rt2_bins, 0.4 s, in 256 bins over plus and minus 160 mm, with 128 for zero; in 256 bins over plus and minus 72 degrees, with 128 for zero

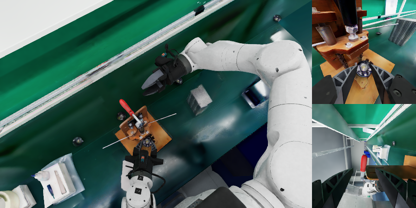R 410 -127 277, -3 100 0, 1 0 -100, 58. L 292 -42 58, 64 -53 -55, -64 -77 1, 42. Camera 148 12 975, 28 -19 -94, -57 -82 0

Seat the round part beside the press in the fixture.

0 128 128 128 128 128 128 90 129 127 125 128 128 128 164
